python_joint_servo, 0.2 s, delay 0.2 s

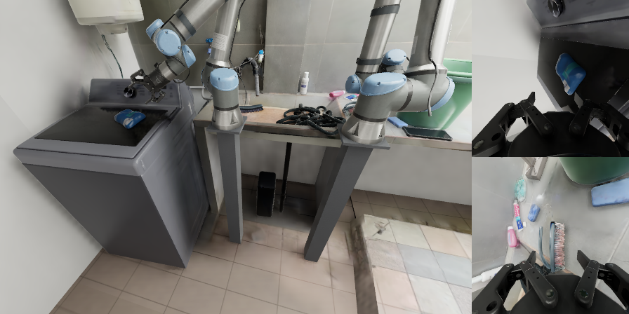R joints -80 -115 -161 39 81 80, 392 -393 96, 56 -5 -82, -79 -31 -52, 87. L joints 38 -72 -142 -178 285 -87, -64 699 236, -30 81 -50, 26 -43 -86, 87. Camera -786 19 540, 75 23 -62, 26 -97 -4
right.servo_j([-1.391, -2.000, -2.810, 0.689, 1.414, 1.389])
right.gripper.move(0.087)
left.servo_j([0.663, -1.250, -2.471, -3.105, 4.979, -1.526])
left.gripper.move(0.087)

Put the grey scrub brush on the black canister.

right.servo_j([-1.387, -2.164, -2.784, 0.827, 1.420, 1.397])
right.gripper.move(0.061)
